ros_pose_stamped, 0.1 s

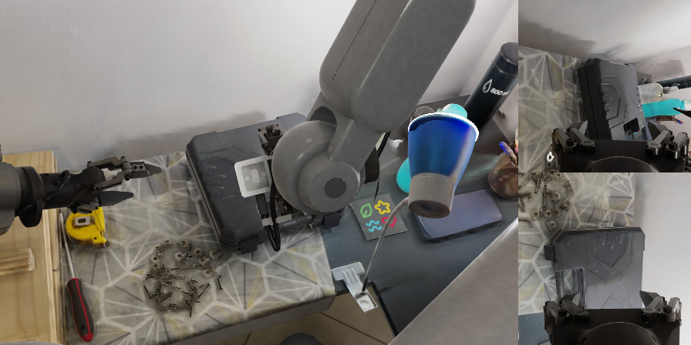R 399 -156 184, 43 -33 -84, 80 -28 53, 88. L 513 8 162, -15 -87 -47, -35 -40 85, 89. Camera 84 256 901, 37 -45 -81, -65 -75 11
right_pose: {position: {x: 0.3992, y: -0.1560, z: 0.1840}, orientation: {x: 0.796, y: 0.534, z: 0.091, w: 0.271}}
right_gripper: {position: 0.0880}
left_pose: {position: {x: 0.5134, y: 0.0083, z: 0.1617}, orientation: {x: 0.835, y: -0.193, z: 0.026, w: 0.515}}
left_gripper: {position: 0.0888}

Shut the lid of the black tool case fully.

finished: true
